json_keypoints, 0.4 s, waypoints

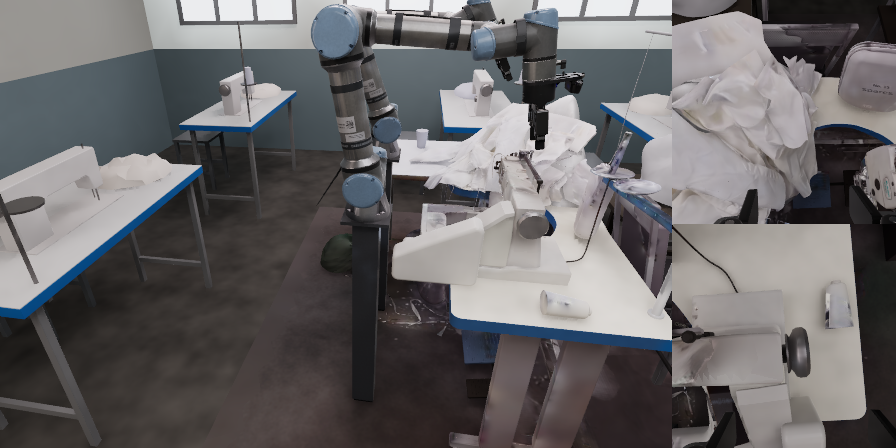R 461 -437 443, 15 -4 -99, -7 -100 3, 87. L 481 212 502, 48 -5 -87, -1 -100 5, 65. Camera 144 -1607 812, -17 86 -48, 98 18 -2
{"right": {"points": [443.0, -432.2, 561.6, 465.4, -383.4, 441.7, 457.4, -490.0, 444.6]}, "left": {"points": [423.3, 217.8, 607.3, 480.5, 169.9, 504.2, 481.6, 254.3, 500.3]}}

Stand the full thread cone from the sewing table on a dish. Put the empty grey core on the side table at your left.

{"right": {"points": [544.4, -499.6, 454.2, 537.2, -443.9, 335.3, 526.4, -550.9, 334.5]}, "left": {"points": [501.7, 69.6, 567.4, 572.6, 28.1, 470.0, 570.0, 113.3, 469.2]}}
